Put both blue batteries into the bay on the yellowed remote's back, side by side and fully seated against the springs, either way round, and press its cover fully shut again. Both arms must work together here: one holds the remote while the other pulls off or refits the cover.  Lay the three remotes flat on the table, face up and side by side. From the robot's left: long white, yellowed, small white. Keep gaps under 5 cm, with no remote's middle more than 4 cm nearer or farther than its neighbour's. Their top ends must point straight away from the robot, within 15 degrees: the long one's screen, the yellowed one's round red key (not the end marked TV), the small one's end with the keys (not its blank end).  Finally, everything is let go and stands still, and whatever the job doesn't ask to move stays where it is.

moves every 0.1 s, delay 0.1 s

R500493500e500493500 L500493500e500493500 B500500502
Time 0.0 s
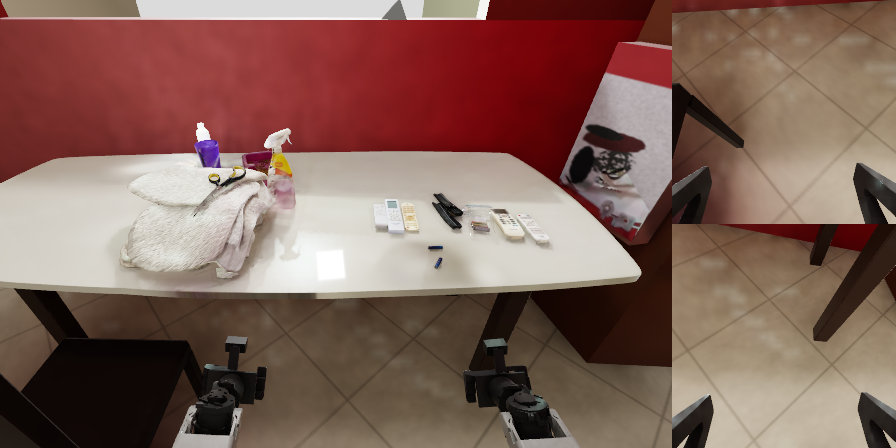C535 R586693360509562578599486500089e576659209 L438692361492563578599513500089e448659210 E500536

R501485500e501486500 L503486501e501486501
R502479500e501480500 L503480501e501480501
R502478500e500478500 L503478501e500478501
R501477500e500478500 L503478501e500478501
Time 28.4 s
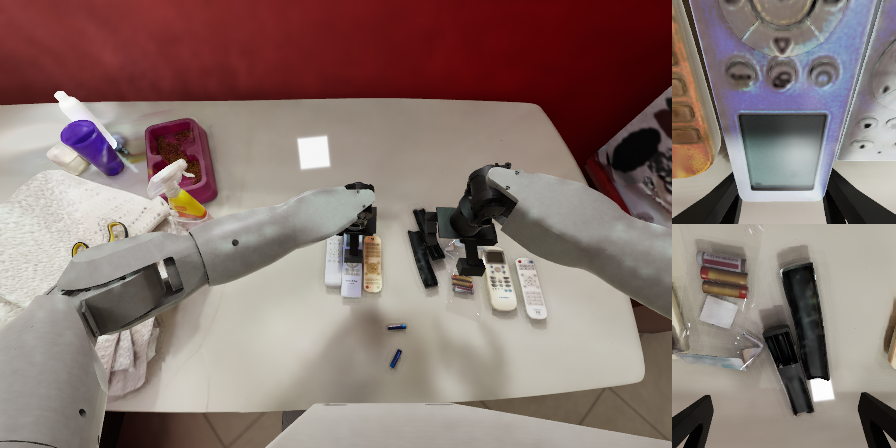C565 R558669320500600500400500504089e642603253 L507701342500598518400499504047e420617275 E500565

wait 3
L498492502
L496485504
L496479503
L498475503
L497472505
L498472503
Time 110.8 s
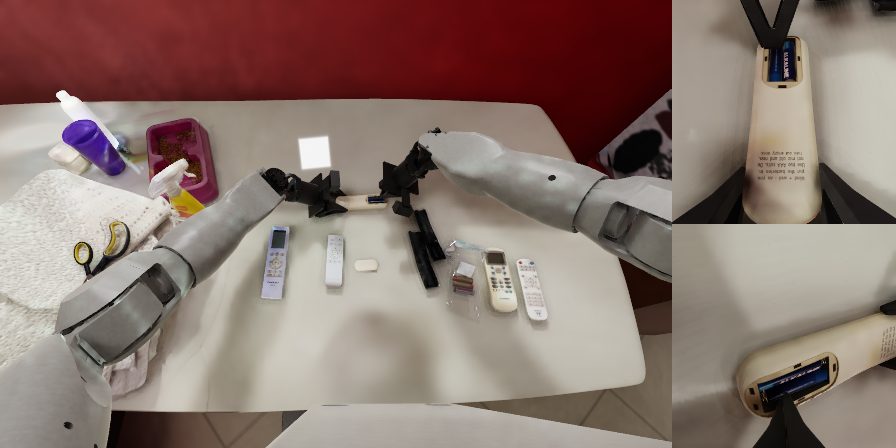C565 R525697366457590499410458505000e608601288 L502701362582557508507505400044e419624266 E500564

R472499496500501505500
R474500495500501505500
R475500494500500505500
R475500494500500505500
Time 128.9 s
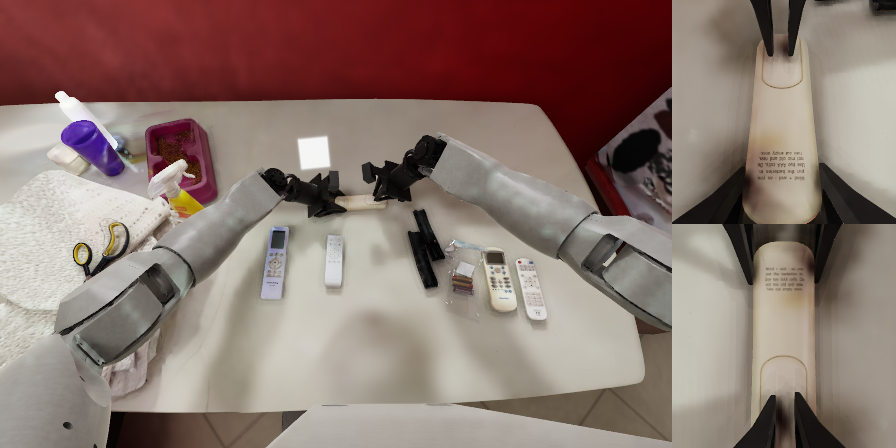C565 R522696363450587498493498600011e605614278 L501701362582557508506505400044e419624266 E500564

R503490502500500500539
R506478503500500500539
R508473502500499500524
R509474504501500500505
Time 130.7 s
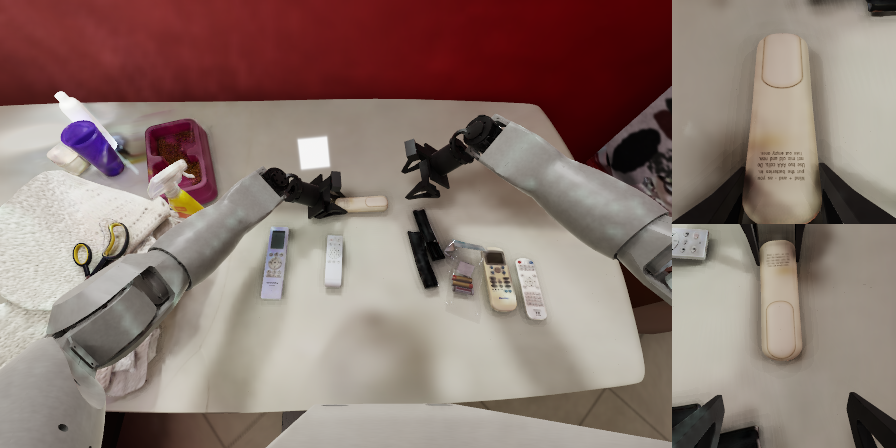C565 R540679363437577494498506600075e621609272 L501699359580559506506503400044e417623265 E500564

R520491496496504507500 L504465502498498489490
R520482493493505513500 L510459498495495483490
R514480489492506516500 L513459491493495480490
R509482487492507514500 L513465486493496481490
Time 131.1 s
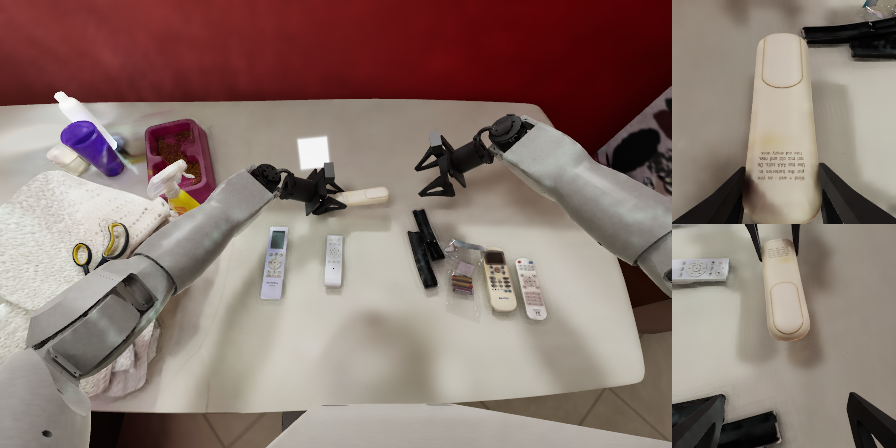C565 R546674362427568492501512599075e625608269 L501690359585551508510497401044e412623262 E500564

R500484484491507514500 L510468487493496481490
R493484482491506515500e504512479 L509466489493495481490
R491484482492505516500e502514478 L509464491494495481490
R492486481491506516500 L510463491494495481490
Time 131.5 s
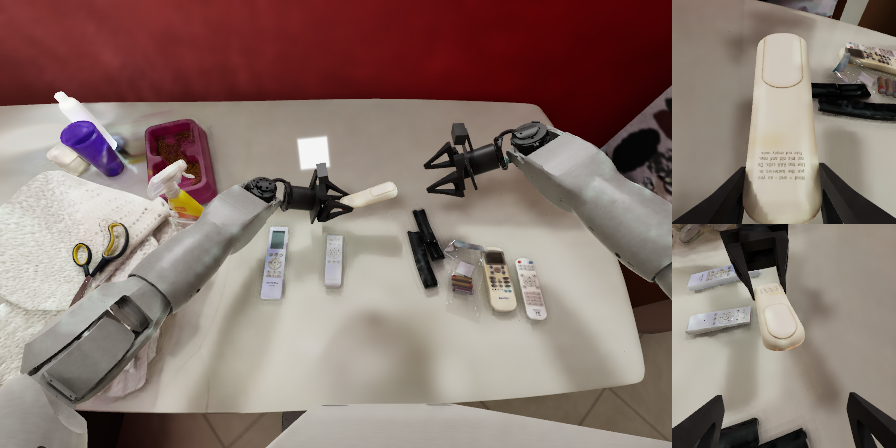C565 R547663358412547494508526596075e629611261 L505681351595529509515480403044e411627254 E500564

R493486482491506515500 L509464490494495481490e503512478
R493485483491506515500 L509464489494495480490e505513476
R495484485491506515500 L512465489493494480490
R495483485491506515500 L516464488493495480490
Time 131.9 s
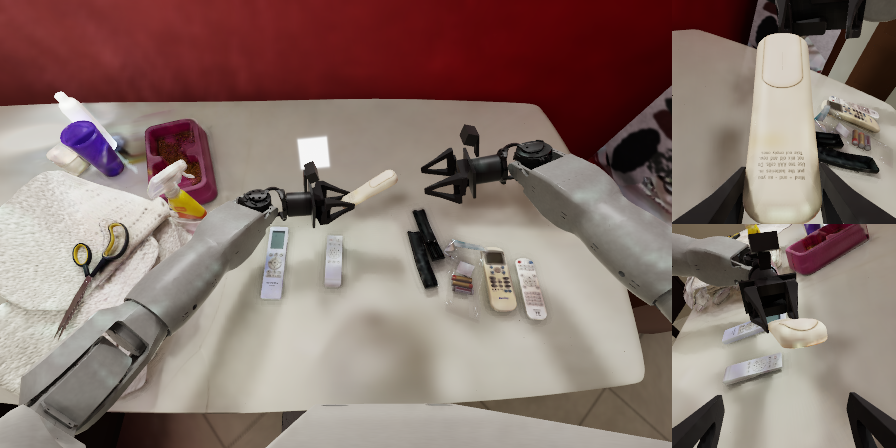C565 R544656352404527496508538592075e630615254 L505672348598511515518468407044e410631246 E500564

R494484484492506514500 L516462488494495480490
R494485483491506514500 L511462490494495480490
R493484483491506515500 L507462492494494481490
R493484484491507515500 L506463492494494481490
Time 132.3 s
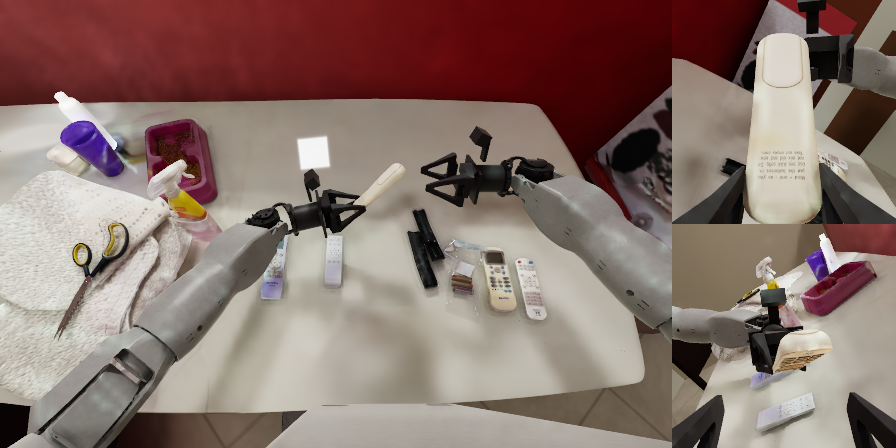C565 R541646347400503504505552585075e631619245 L511662341597488522514451414044e414636235 E500564

R490484483491506515500 L507463490494494480490
R488484482491506515500 L508463489494494480490
R482490489494504510500e487515482 L507467491495495483490
R480496494498501504500e486513492 L504471495497496487490
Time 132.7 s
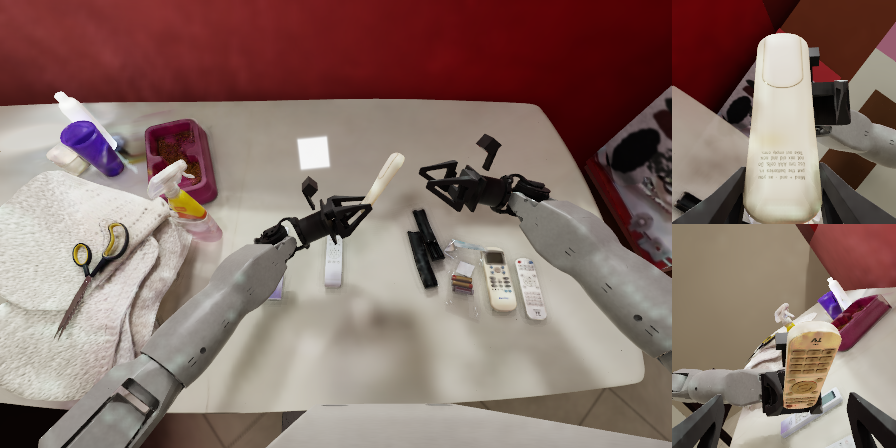C565 R538638341402483514501562578075e630623236 L514654336590470532508439421044e417640226 E500564

R481498498499500502500 L501474499499496489490
R487497501 L498475502500496491490e510505490
R491497501 L498477503500497492490
R495498501 L499480503501498494490
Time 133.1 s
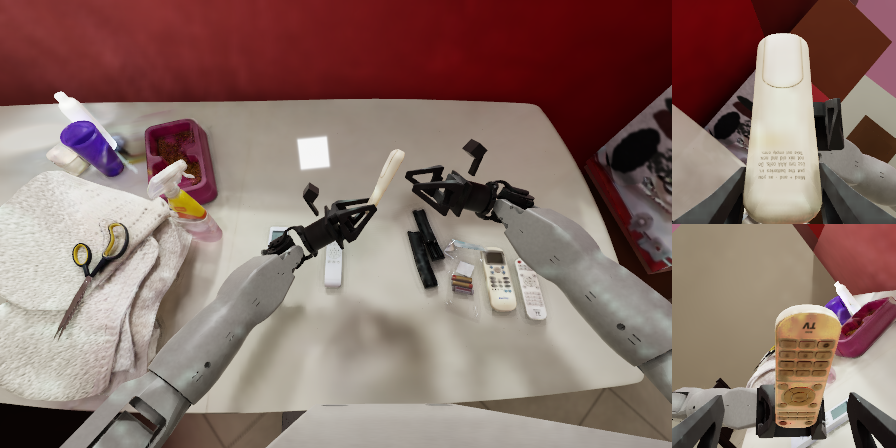C565 R531638340403480515499564577075e626627234 L515649334585463537505435424044e420642221 E500564

R496497502 L498484504501498495490
R495496504 L497484506502498496490
R495495504 L497484506502499497490
R494495503 L497484506502499497490
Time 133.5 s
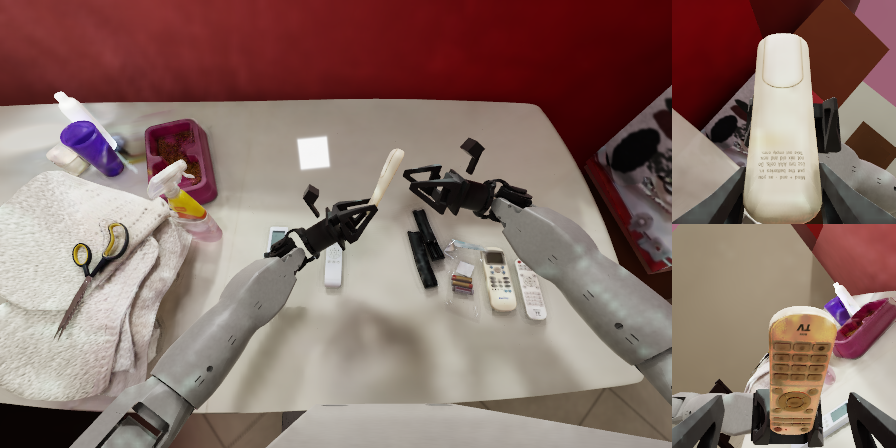C565 R530637341403481515499564577075e625628234 L516649333584461538504434425044e421642219 E500564

R493497503 L496483507503498497490
R495498502 L497488505502499498490
R498498501 L498492504
L499494502
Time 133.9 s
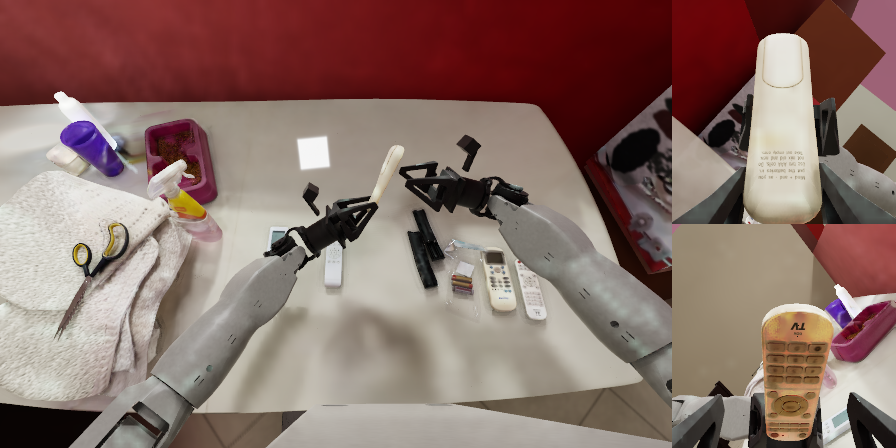C565 R528636341403480515499564577075e624628235 L516647333583460538503435424044e421642219 E500564

L499496501
hold
hold
hold
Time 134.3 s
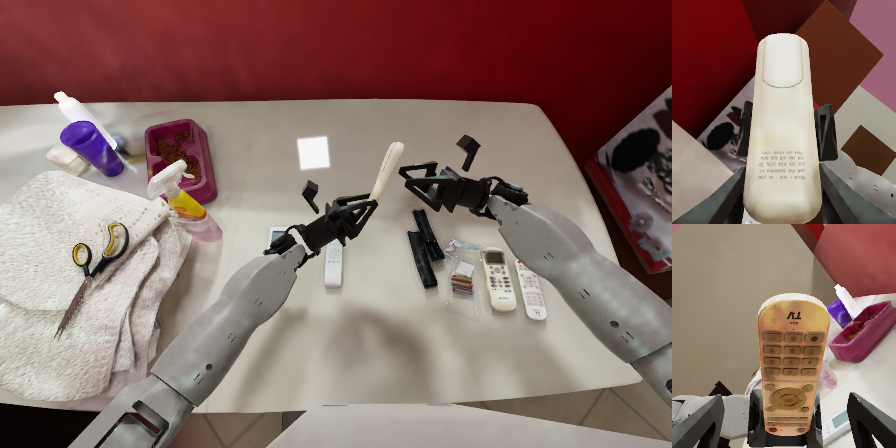C565 R528636341403480515499564577075e624628235 L516646334583459538502435424044e421642220 E500564

R493500504499500500493
R487500506498499501493
R489499505
R489498502500500500492
R490498501500500500492
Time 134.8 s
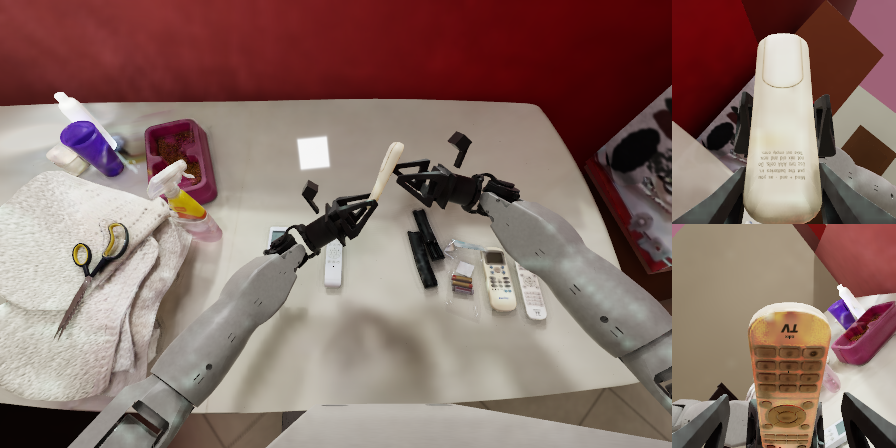C565 R524635342403480515498565576066e621629237 L516645334583459538502435424044e421642220 E500564

R492497501
R492497501
R492498501
R492498501
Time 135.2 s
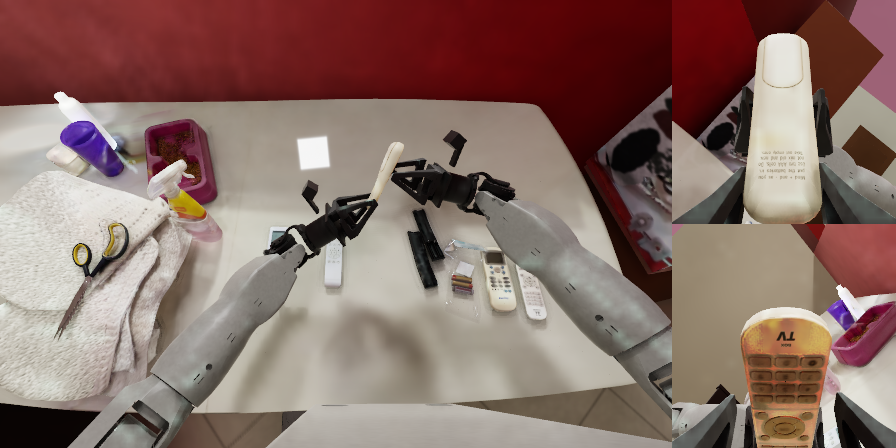C565 R521635343403480515498565576060e620630238 L516645334583459538502435424044e421642220 E500564

R493498501
R494498500
R495499500
R497500500500500499460
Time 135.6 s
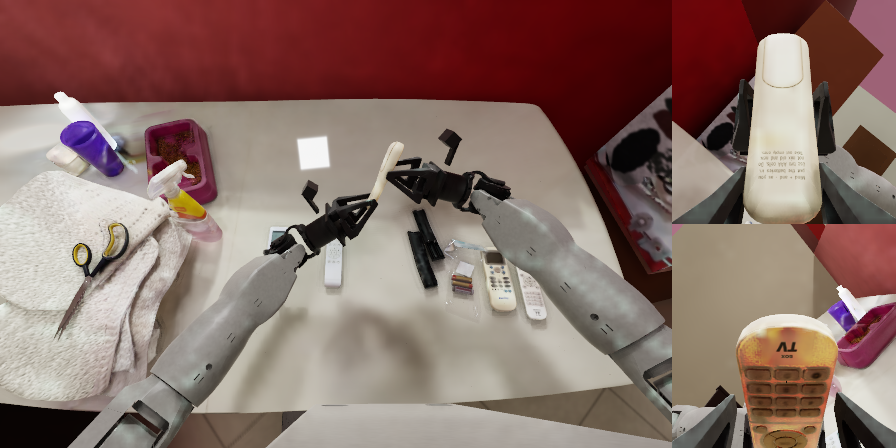C565 R519634343403480515498565576060e619630239 L515645334583459538502435424044e421642220 E500564

R498500500500500499460
R499499500500500500460
R500500500500500500460
R500500500500500500460
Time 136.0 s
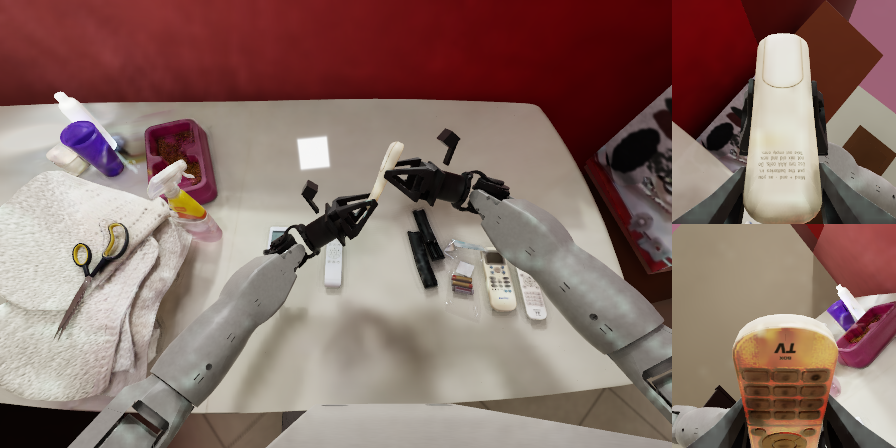C565 R519634344403480515499566576044e619630239 L515645334583459538502435424044e421642220 E500564

R500500500500500500460
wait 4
L500500500500500500519
L500500500500500500519
L500500500500500500517
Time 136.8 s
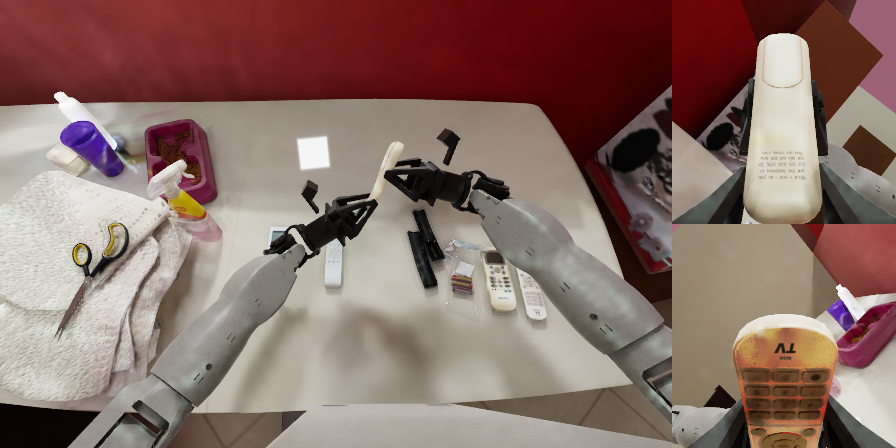C565 R519635343403480515499565576044e619630239 L515645334583459538502435424051e421642220 E500564

hold
hold
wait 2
L488507494
L475514489
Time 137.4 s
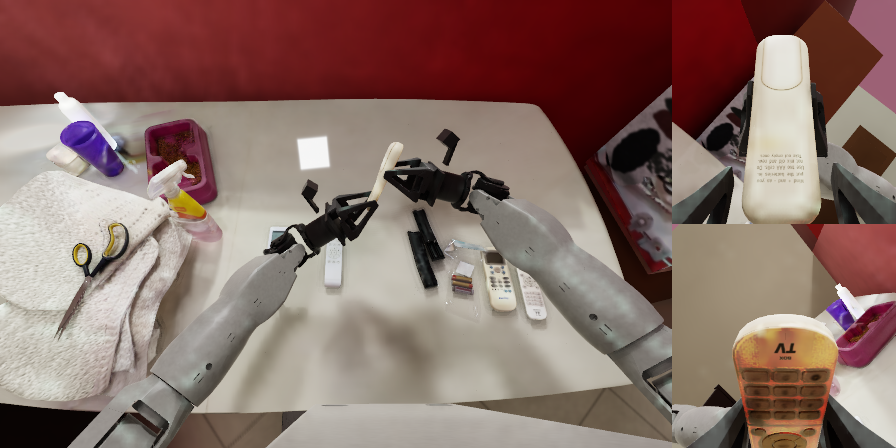C565 R519635343403481515499565576044e619631239 L515645334583458537502436424061e421642219 E500564

L468519487
L474519490
L475515488499499503500
L472511484500499504500
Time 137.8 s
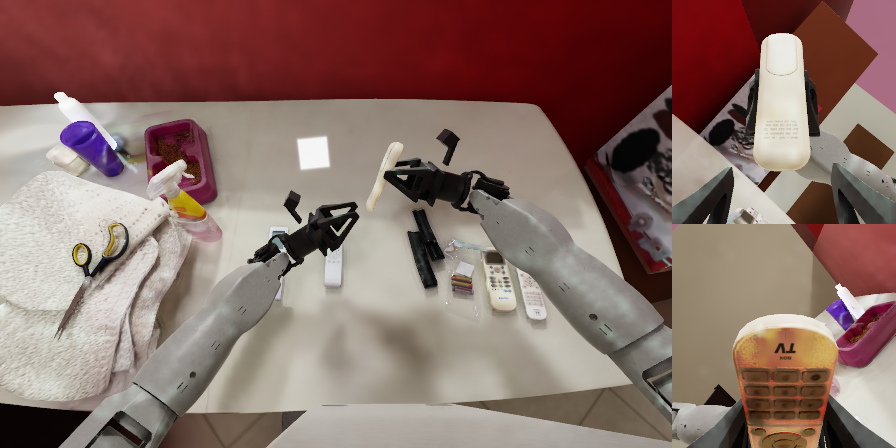C565 R519635343403481515499565576044e619630239 L505650330583459537502436424061e415640215 E500564

L469510481501500505500
R499503497505495497490 L466508479501499511500
R499506495510491494490 L466502480502498516500e462478476
R500503499509494495490 L475498483502500512500e472483481
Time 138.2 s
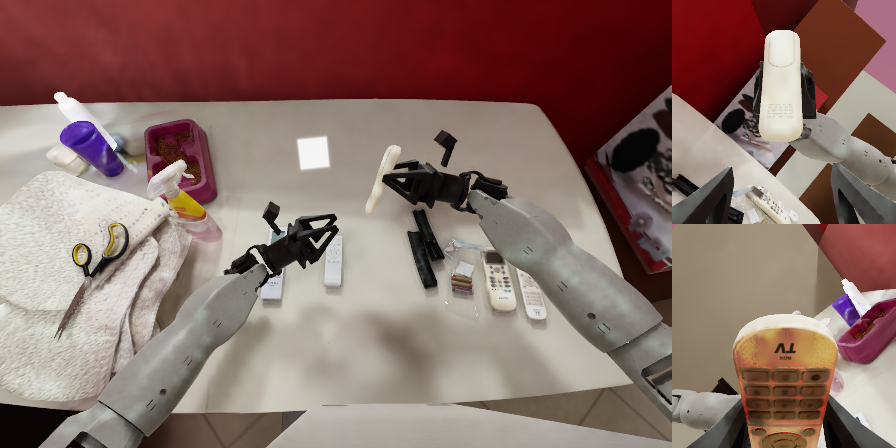C565 R517636341402482509496563578044e619630240 L494652323586467538510438423061e406636209 E500564

R501500501510494495490 L477498482502500512500
R499503497513490493490 L476499479502499516500
R499502499509494495490 L485496482501500511500
R499500501509494495490 L477498484501500513500
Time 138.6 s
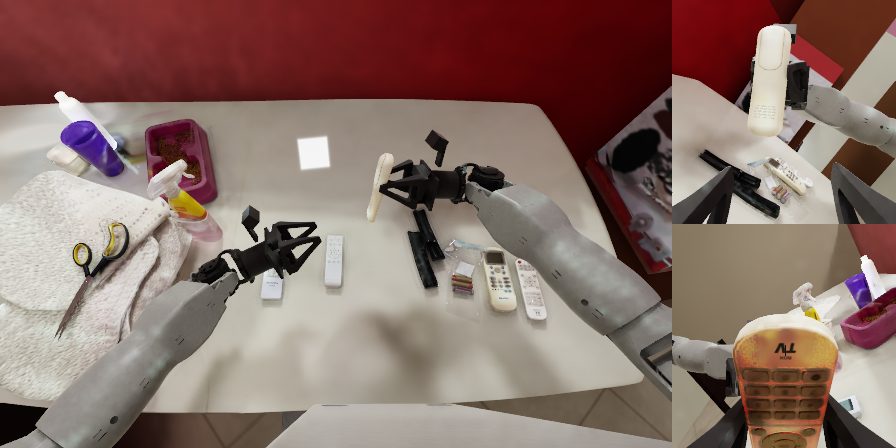C565 R516639339401489496491552585044e619627246 L487650318590479538520443421061e394628203 E500564

R497504497512491494490 L473497484502498517500
R497502498508493495490 L484495483502500511500
R498499501508494496490 L478499482501500513500
R497503497512491494490 L473498482502499517500
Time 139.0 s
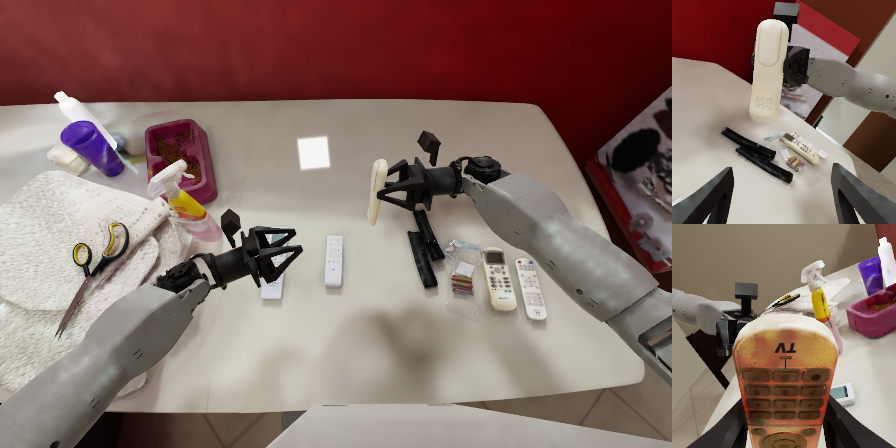C565 R515641337401498485485542590044e619625251 L477648312592497540533450420061e381616198 E500564

R497502499509494495490 L484496481502501511500
R496500500509494495490 L477498481502500514500
R493503495512490494490 L475498484502498515500
R495500498509493496490 L484497480501501512500
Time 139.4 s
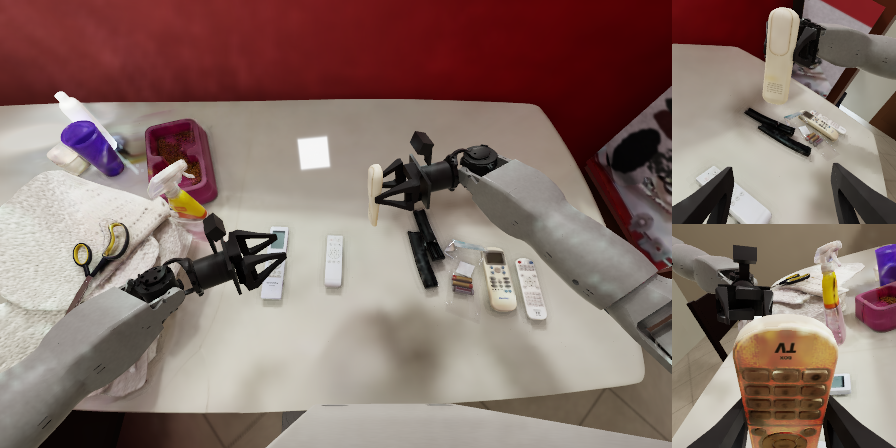C565 R513644335404509474478530593044e619623256 L469646308590511542543460419061e372604195 E500564

R498495503503499500490 L491502487499501507500
R498501499506495497490 L487500490500500508500e488477495
R499503498506495496490 L488498490501499507500e489477495
R497501499509493495490 L486500484501500509500
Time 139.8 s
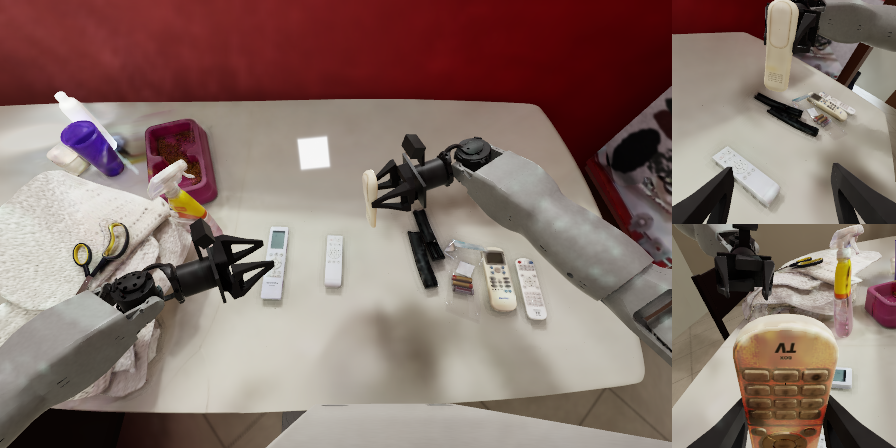C565 R512645334407516468472524593044e618621259 L464645304588521542547466419061e365592194 E500564

R498499500506496497490 L485500486501500510500
R499497502503499499490 L492501489499501506500
R497501498506495497490 L486499485500501510500
R495505493511490494490 L476495482502499516500
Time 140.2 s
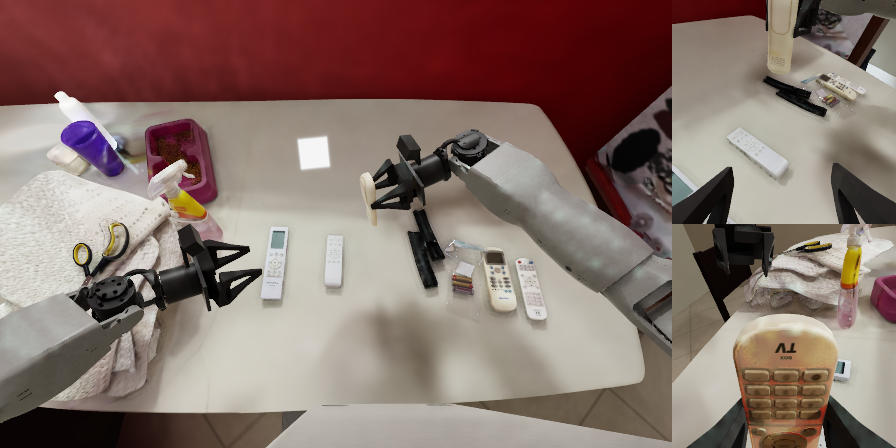C565 R511646334409523464468518593044e618619263 L459644300585530543551473418061e359580194 E500564

R493504494514488492490 L468495472503499522500e496466459
R492500496514488493490 L461494466503499528500e521502417
R493501497515488493490 L453492459504498532500e544529385
R494502496514489493490 L444492453504496535500e564544366
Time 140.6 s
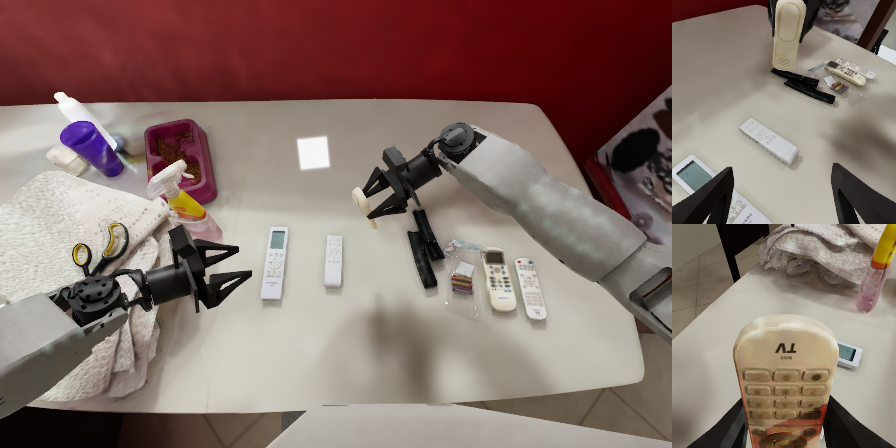C565 R509650330420540456454506589044e617617267 L455642298582538543552481417061e358576191 E500564

R496499498508493496490 L444495459503495532500e565545378
R495501497509493496490 L446497466502493528500e563542393
R493507495512490494490 L450498473501492524500e561540409
R490508494514488493490 L456499478500492519500e558539424
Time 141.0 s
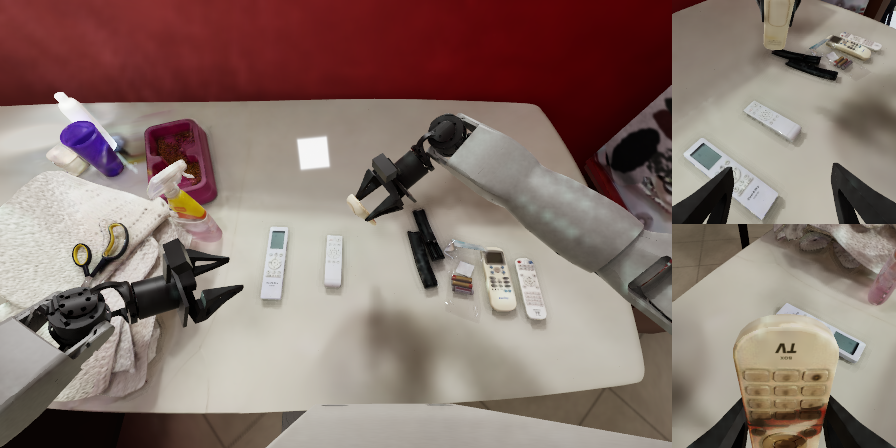C565 R508652329429553453444497583044e615614271 L451640292577547543553492415061e366584174 E500564

R487505495514488493490 L464501481499493515500e555538437
R485506496514488493490 L472501486499494511500e550536451
R485507497514488493490 L480501490499495507500e545534463
R483509496514488493490 L488500494500496504500e539531475
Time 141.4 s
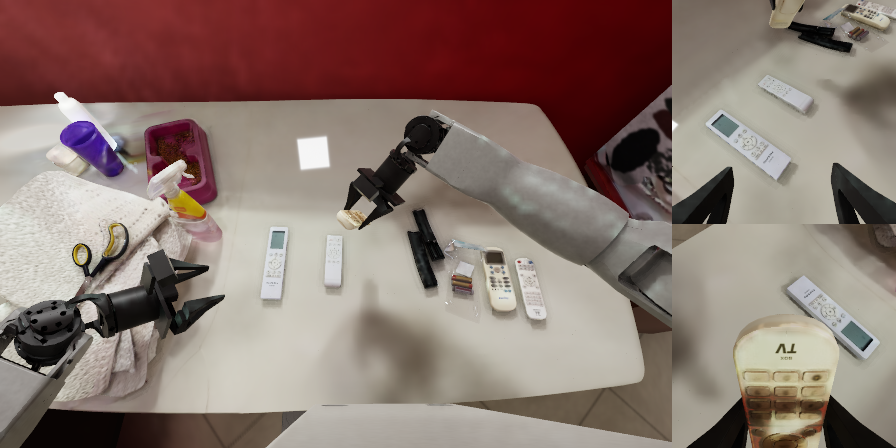C565 R503657326444569455430489571044e612612276 L443641288569557545556499417061e378593160 E500564

R482509495514488493490 L494498499501497501500e531527485
R481510495514488493490e486492516 L498497502
R480510496514488493490e485492516 L500498502
R480509497514488493490 Le517517498
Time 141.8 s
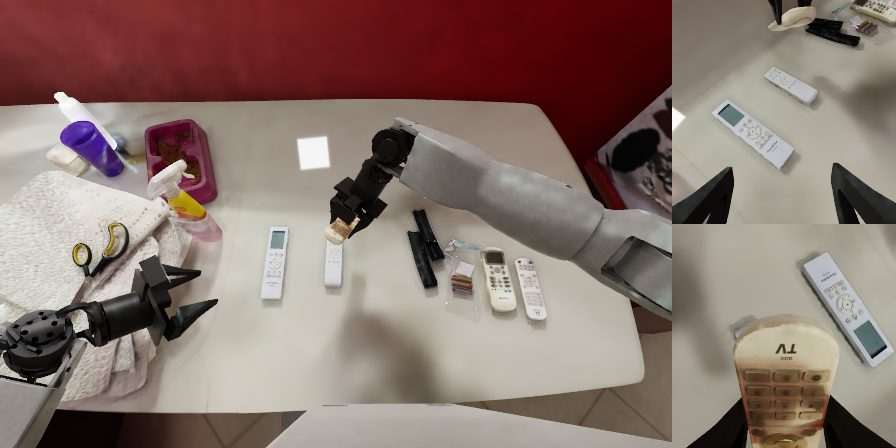C565 R497664323460583461418486555044e606611281 L441641286566558548559500419061e389602153 E500564

R479508497514488494490 Le522521497
R479509496514488494490 L500498503
R480510495514488493490
R479511494514488493490 Le517515499
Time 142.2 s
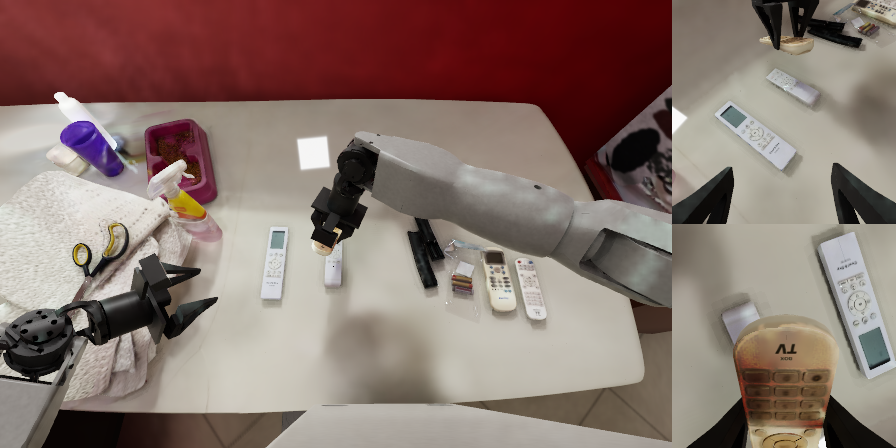C565 R491668322473592471409486540044e600610285 L441640287566557549559500419061e393606153 E500564

R479511495514488493490 Le523520498
R478510496514488493490 L500499502
R478509496514488493490
R479511496513488493490 Le516513501
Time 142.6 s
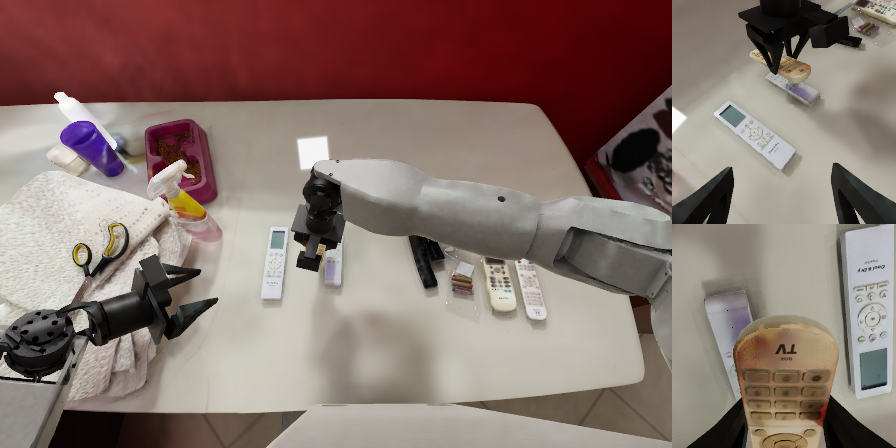C565 R483676319490599489402492518044e591610289 L441640287566557548559500419061e398611152 E500564

R480512496513488493490 Le520517500
R485517496510491495490 L499498502
R490518498507495496490
R494518498505497497490
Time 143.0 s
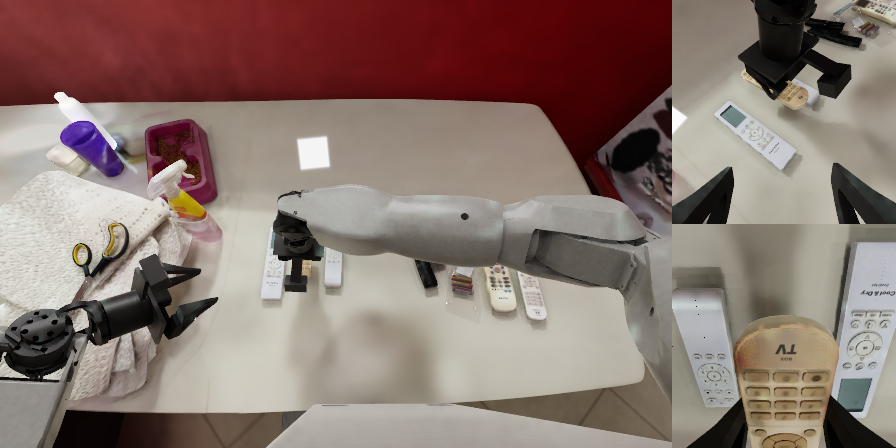C565 R476682316498600504400498502044e582610291 L441640287566557549559500419061e402614152 E500564

R497512500503498498490e493513490 Le517513501
R497510499e496515487 Le520515501
R499512496 L500498503
R501513495
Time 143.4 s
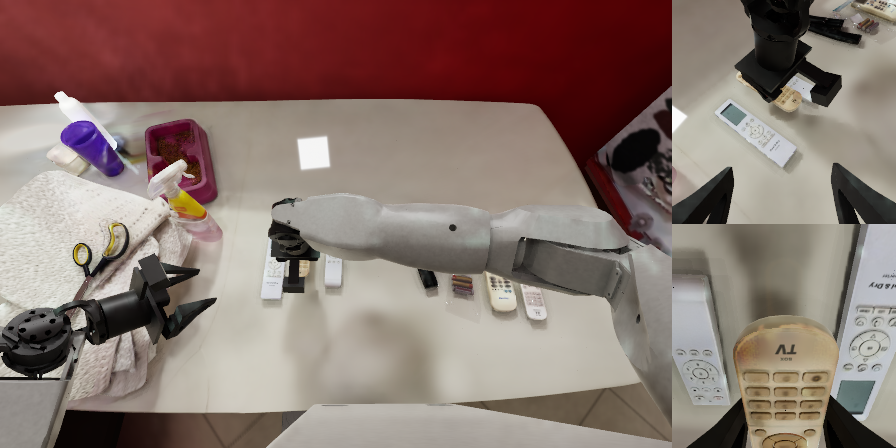C565 R475686318500600509400500501044e579613289 L440640287566558548559501419061e405617153 E500564

R500510498
R500509500 Le514510501
R499508501e498510490 Le517512501
R500508499e499511489 L501499501
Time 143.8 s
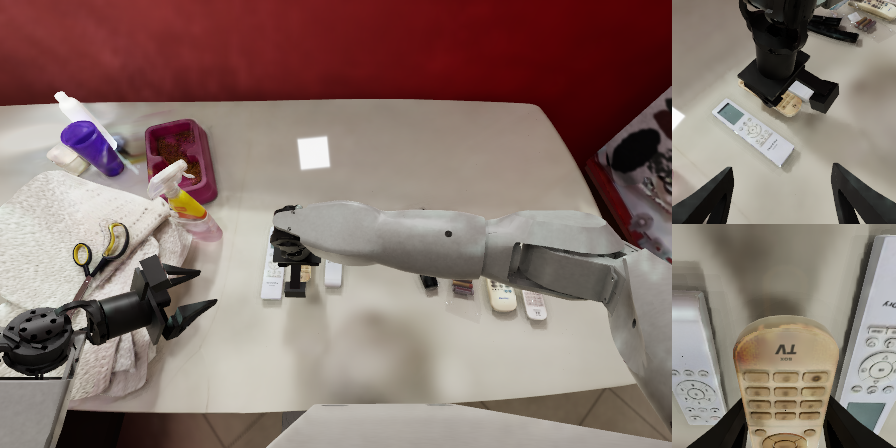C565 R475690317501600509400501500044e578615287 L441640287566558547558500418061e406618153 E500564

R500508495
R501505496
Le507505502
Le507505501
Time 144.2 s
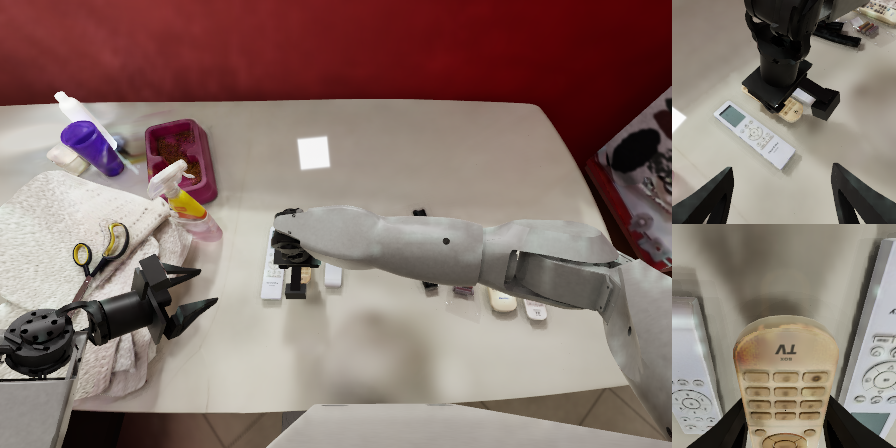C565 R475692317501600509400501500044e578618285 L441640287566558548559500419061e410620153 E500564

L500498501
hold
hold
hold
hold
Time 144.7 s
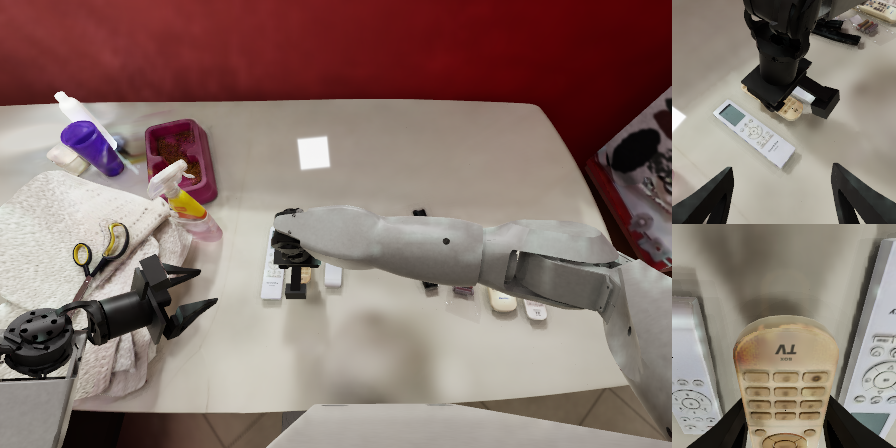C565 R475692317501600508400501500044e578618285 L441640287566558548558500419061e410620153 E500564

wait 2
R501507500
R502512501
R502511499
R501509498
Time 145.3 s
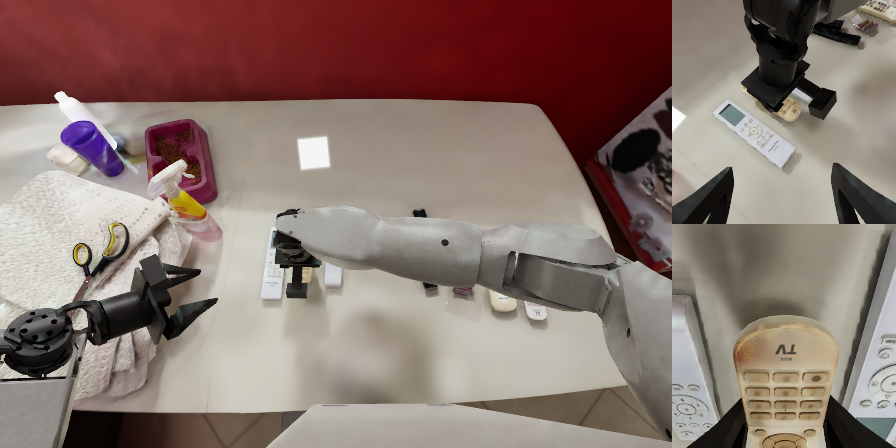C565 R476695318501600509400501501044e578618284 L441640287566558548559500419061e411621153 E500564

R500509498
R499508499e498507492
R499508499e498508491
R499509496
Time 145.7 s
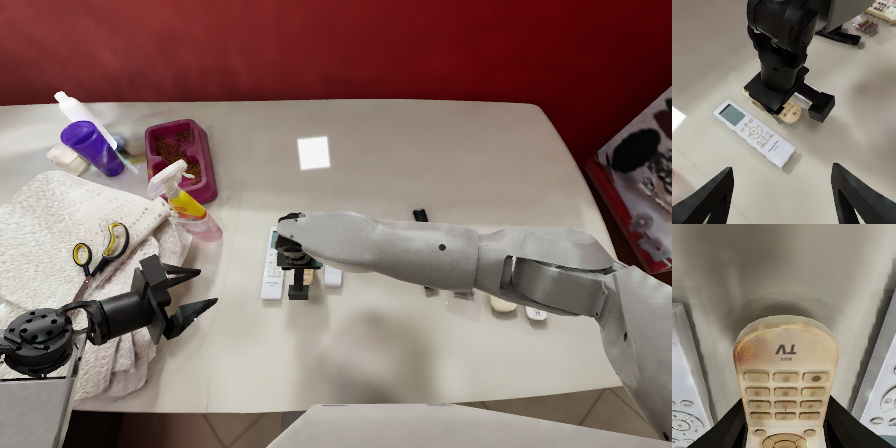C565 R476698318501600509400501500044e577620283 L441640287566558548559500419061e411621153 E500564

R499508497
R499506499
R500503500
hold
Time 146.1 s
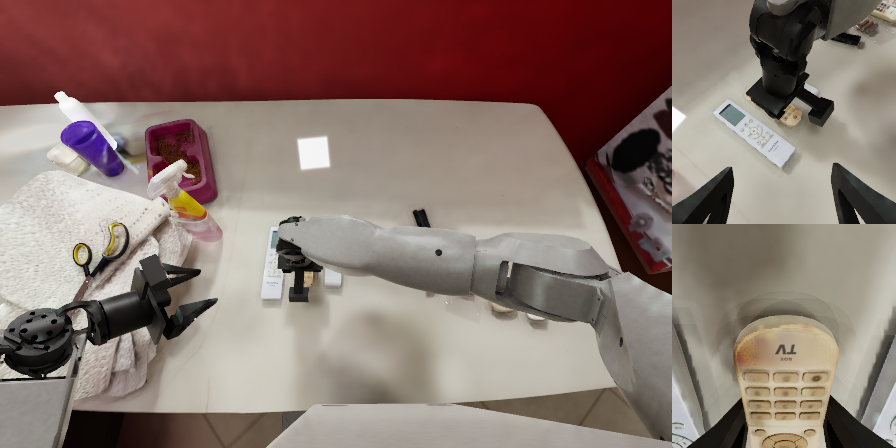C565 R476701317501600509400501501044e576621281 L441640287566558548559500419061e411621153 E500564

hold
hold
R499500499500500501514
R499500499500500501514
R501500499500500500513
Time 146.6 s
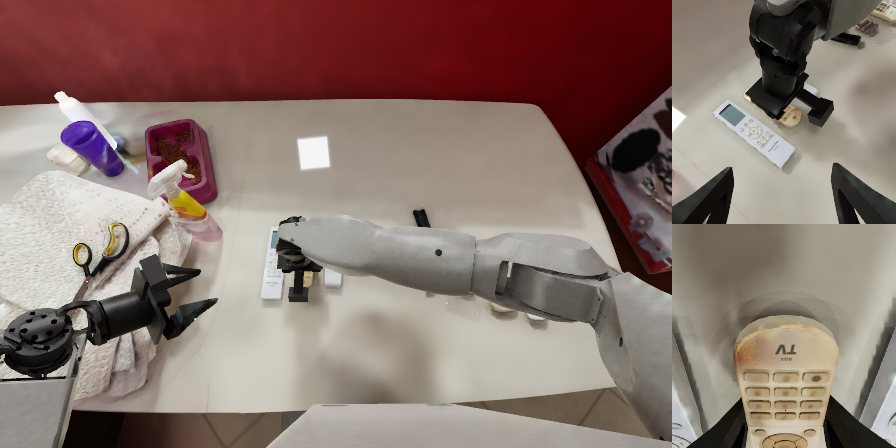C565 R476701317500600509400500500048e576621281 L441640287566558548558500419061e411621153 E500564

hold
hold
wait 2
R502477502
R505455503
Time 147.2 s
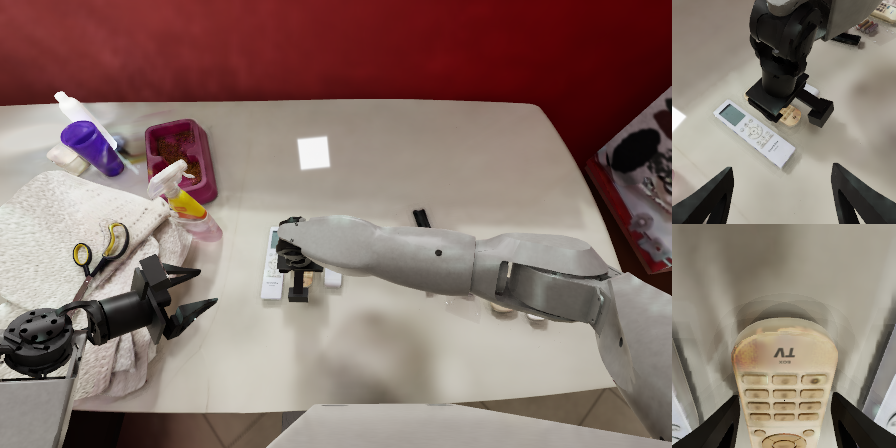C565 R476700316501600508400501500056e577621281 L441640287566558548559500419061e411621153 E500564

R513448497
R522451495
R532471487
R535488482
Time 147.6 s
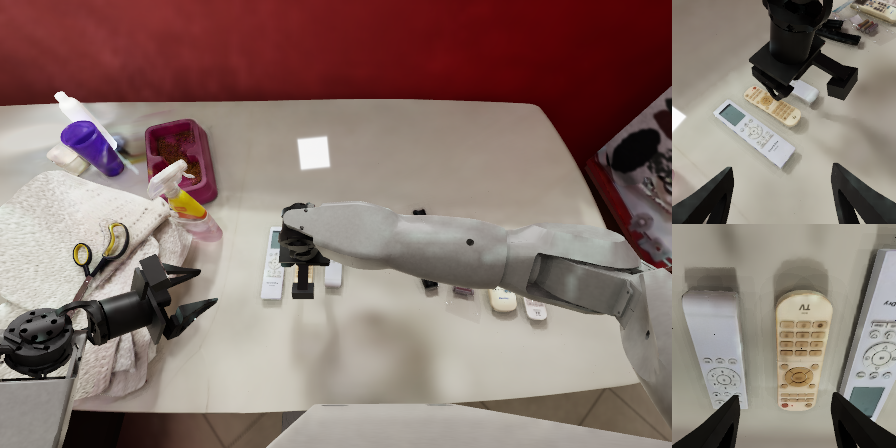C565 R480683315500600509400500500056e584618283 L441640287566558548559500419061e411621153 E500564

R534494478
R534494478e535489495
R533492480e535486497
R531490483
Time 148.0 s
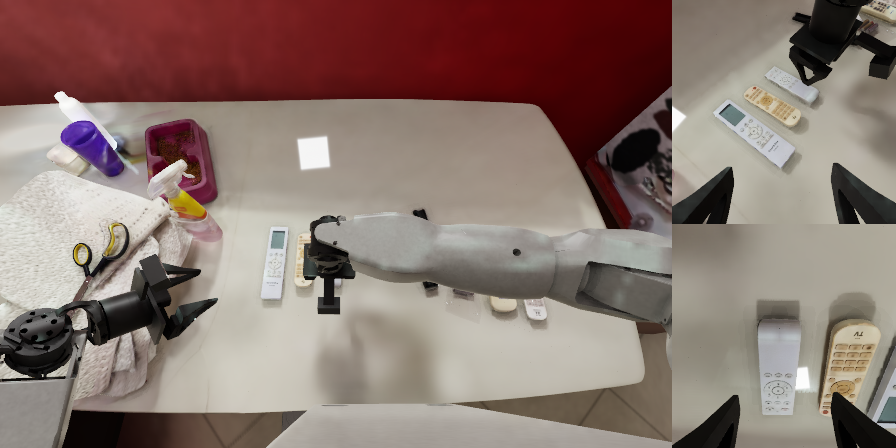C565 R494680305501600508400501500056e600615280 L441640287566558548559500419061e411621153 E500564

R530486489
R531487488
R530490486
R521494492
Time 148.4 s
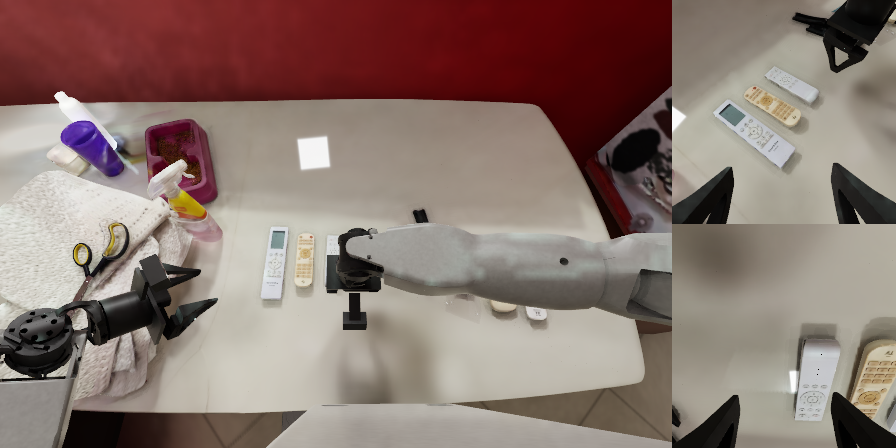C565 R506675299500600508400500500056e612611277 L441640287566558548559500419061e411621153 E500564

R516494493
R513494492
R513494492
R514496494
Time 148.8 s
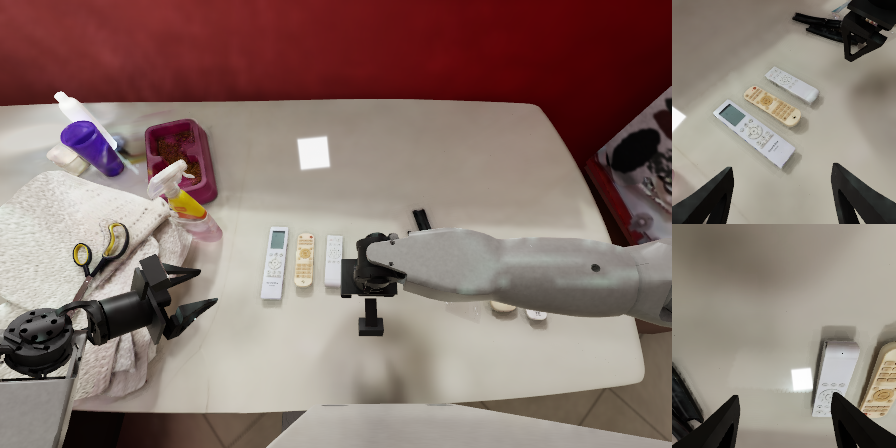C565 R512673296500600509400500500056e618609275 L441640287566558548559500419061e411621153 E500564

R511497495
R508497495
R506498495
R507498496
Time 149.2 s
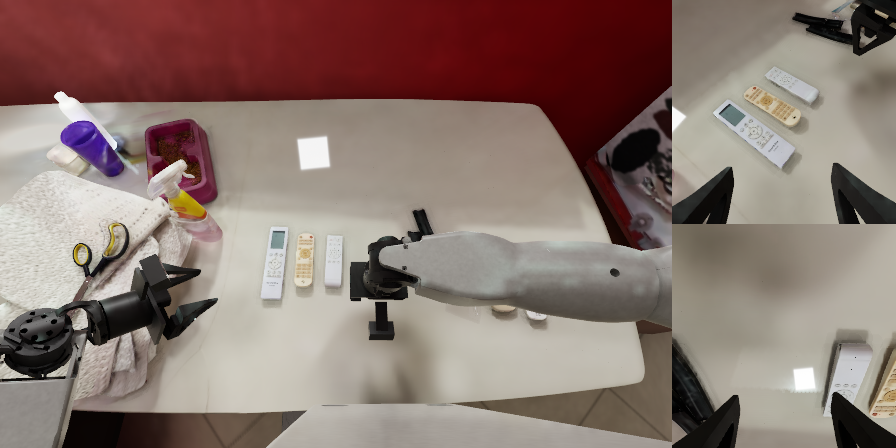C565 R516672294500600509400500500056e622607273 L441640287566558548559500419061e411621153 E500564

R507498496
R507498496
R504499497
R501499498
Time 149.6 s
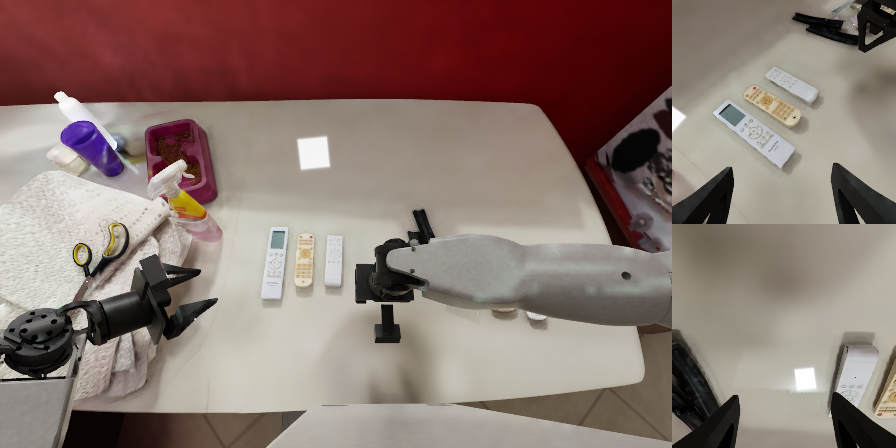C565 R518671293500600509400500500056e624607272 L441640287566558548559500419061e411621153 E500564

hold
hold
hold
hold
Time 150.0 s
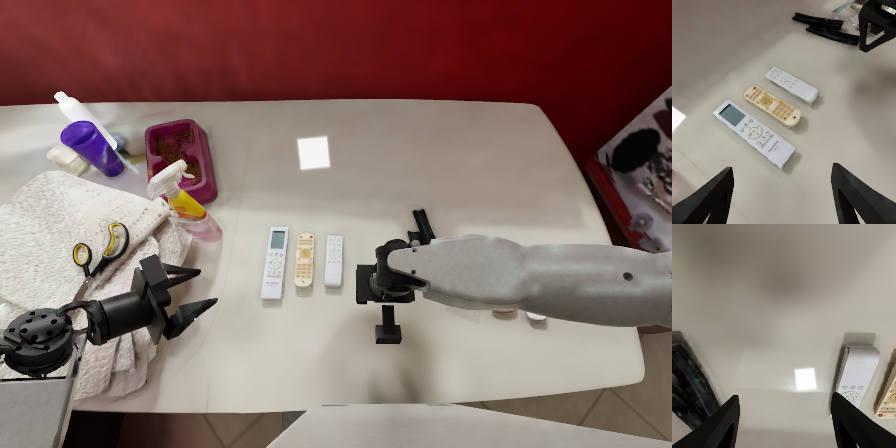C565 R518671293500600509400500500056e625606271 L441640287566558548559500419061e411621153 E500564

hold
hold
hold
hold
